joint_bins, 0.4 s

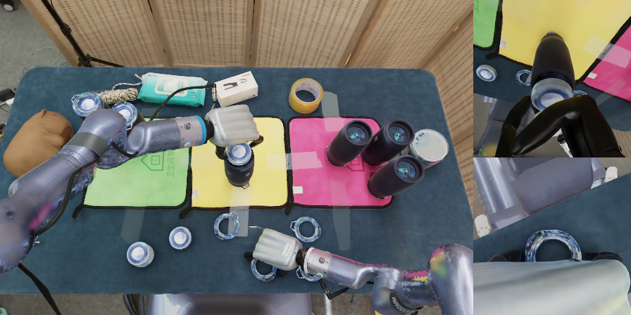R joints 57 -88 -19 -80 -98 53 5, 247 -94 11, -44 17 -88, 39 92 -1, 79, tips -11 84 132, -20 148 143, -27 81 91, -40 84 74, -56 80 64. L joints -93 -78 8 -50 122 38 -57, 496 -16 207, -33 -17 -93, 44 -90 0, 58, tips 19 87 127, 35 134 144, 34 79 85, 49 83 74, 61 81 59. Camera 229 -18 865, 35 1 -94, 3 -100 0

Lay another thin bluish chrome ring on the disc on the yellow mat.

128 128 128 128 128 128 128 211 128 128 128 128 128 128 128 128 128 128 128 128 128 128 128 129 126 128 130 128 128 129 101 128 128 128 128 128 128 128 128 128 128 128 128 128 128 128
